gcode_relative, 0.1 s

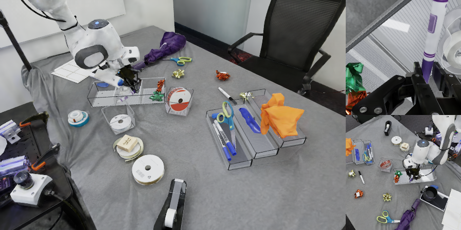R 583 40 22, 28 8 -96, -27 96 0, 23. Camera 259 -752 602, 41 62 -67, 80 -59 -6

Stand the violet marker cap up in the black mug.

G91 G1 X-0.1 Y0.0 Z0.4 A0.0 B0.0 C0.0 S22.9
